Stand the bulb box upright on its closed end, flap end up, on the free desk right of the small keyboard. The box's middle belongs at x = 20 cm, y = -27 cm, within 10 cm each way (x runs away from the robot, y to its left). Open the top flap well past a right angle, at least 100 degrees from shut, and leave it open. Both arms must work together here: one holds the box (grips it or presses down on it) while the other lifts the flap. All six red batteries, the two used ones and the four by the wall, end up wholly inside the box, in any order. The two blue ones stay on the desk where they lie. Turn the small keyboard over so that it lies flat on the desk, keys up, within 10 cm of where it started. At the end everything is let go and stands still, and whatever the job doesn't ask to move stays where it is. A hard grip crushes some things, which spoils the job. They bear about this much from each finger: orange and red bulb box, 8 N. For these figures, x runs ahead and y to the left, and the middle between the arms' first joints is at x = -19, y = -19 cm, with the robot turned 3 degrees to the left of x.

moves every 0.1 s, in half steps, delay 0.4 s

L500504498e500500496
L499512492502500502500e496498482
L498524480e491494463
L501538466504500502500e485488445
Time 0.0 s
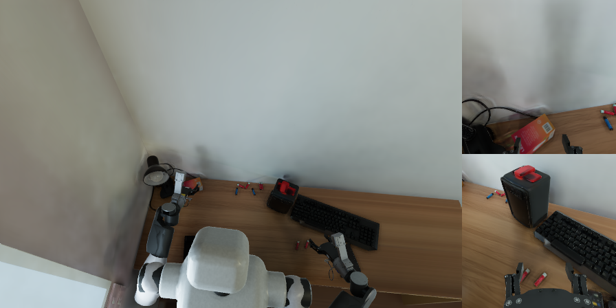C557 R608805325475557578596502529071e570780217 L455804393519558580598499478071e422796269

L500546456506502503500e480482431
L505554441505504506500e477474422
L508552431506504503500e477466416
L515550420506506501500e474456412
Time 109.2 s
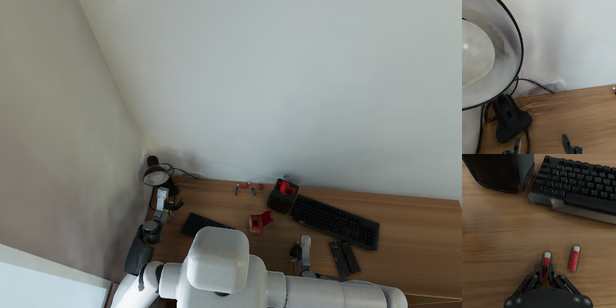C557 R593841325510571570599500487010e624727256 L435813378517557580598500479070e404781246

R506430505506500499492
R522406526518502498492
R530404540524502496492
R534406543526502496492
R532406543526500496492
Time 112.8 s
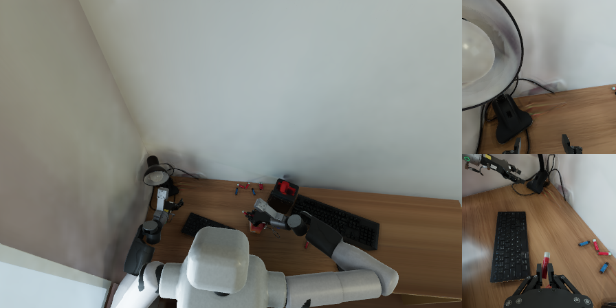C557 R523800349432568527536500593009e623725278 L435813378517557580598500479070e404781246

R567470510497486442492e448410545
R563462515500492450493e450418528
R555462513501498460493e457432516
R541468512501500470493e469450509
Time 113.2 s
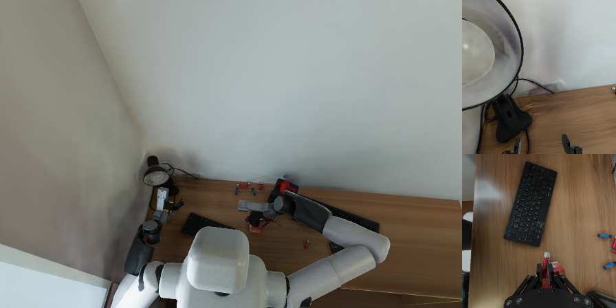C557 R531799345464593504509499600009e615710295 L435813378517557580598500479070e404781246

R527478508502500482493e480470504
R510490503501500494493e492486501
R504498500
hold
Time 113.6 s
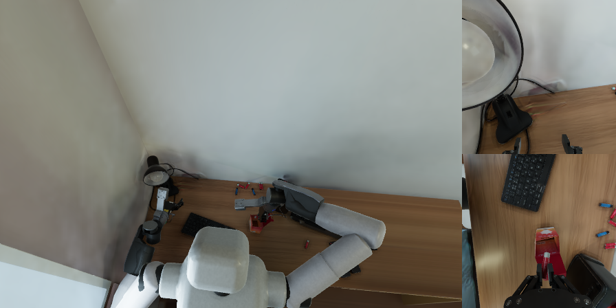C557 R542792347493600503506498600009e607697300 L435813378517557580598500479070e404781246

hold
hold
R500514500
R500524500
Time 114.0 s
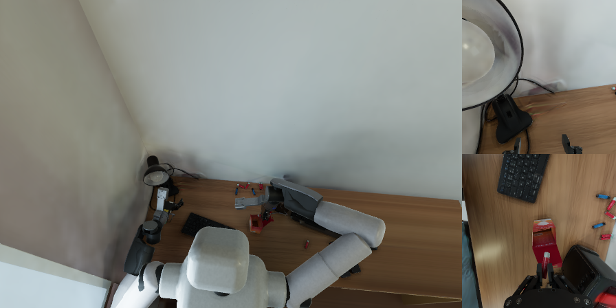C557 R543791347496600503506497600009e605695301 L435813378517557580598500479070e404781246

R500532498
R498534498
R498534498
R500532500e505530516
R500532500e505532514
R498532498
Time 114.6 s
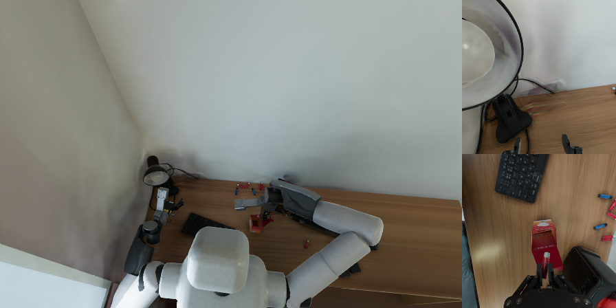C557 R543796348496600504506496600009e605697303 L435813378517557580598500479070e404781246

R498532500
R498532502
R498532500
R498532500
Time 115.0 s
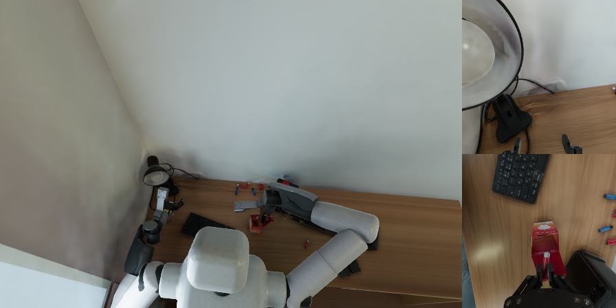C557 R543802348496600503506497600009e606701305 L435813378517557580598500479070e404781246

R500532500
R500532500
R500532500
R500532498e501530512
